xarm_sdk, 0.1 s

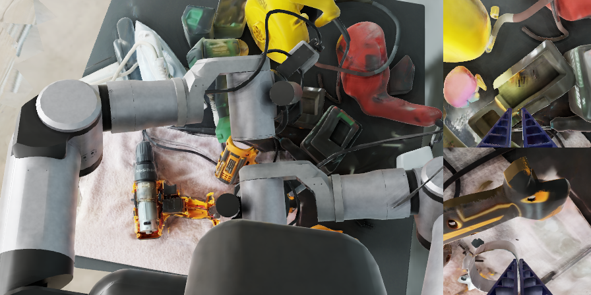R 206 -37 41, 8 -8 -99, -72 -69 0, 5. L 434 -52 104, 33 -26 -91, -62 -79 0, 13. Camera 125 27 1145, 18 2 -98, 12 -99 0
right.set_servo_cartesian([205.9, -36.5, 41.1, -179.8, -6.4, -46.3])
right.set_gripper_position(38)
left.set_servo_cartesian([434.5, -51.9, 103.5, 179.9, -24.9, -38.1])
left.set_gripper_position(105)

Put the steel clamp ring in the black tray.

right.set_servo_cartesian([206.1, -36.5, 76.8, -179.9, -8.0, -39.9])
right.set_gripper_position(0)
left.set_servo_cartesian([416.3, -23.2, 137.9, 179.9, -24.3, -37.9])
left.set_gripper_position(100)
